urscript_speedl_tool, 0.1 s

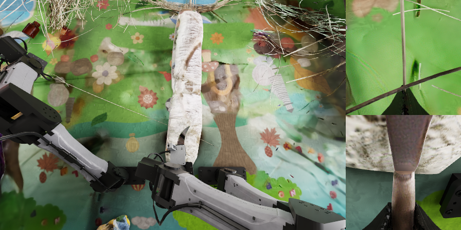R 39 574 -119, 20 97 -11, 98 -18 10, 21. L -650 594 331, -69 65 31, 42 1 91, 1. Camera 635, 1 98 18, 100 -1 0

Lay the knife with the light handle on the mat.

speedl(in_tool([0.000, 0.000, 0.000, 0.00, 0.00, 0.00]), a=5) # right
rq_move(255) # right
speedl(in_tool([0.000, 0.000, 0.000, -0.03, 0.02, 0.00]), a=5) # left
rq_move(255) # left
